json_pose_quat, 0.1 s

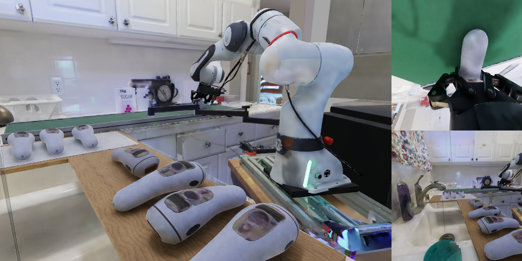R 134 -882 63, 17 -48 -86, 98 10 14, 61. Camera 400 591 237, -16 -96 -22, -99 17 0
{"arm": {"position": [0.134, -0.882, 0.063], "rotation": [0.236, 0.660, 0.703, -0.120], "gripper": 0.061}}

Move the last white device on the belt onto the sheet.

{"arm": {"position": [0.133, -0.884, 0.070], "rotation": [0.237, 0.661, 0.701, -0.124], "gripper": 0.058}}
